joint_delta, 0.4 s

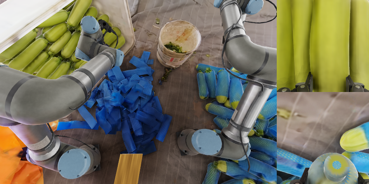R joints -109 -139 -48 -115 73 -16, 560 -711 130, -56 -13 -82, 9 -99 10, 65. L joints 64 -66 102 -147 -82 21, 681 163 117, 37 -6 -93, -67 -71 -22, 49. Camera 49 69 920, 32 -11 -94, -15 -99 7

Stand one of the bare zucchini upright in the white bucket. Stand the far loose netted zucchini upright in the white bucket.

R526647434565587388460 L483459495528514493460
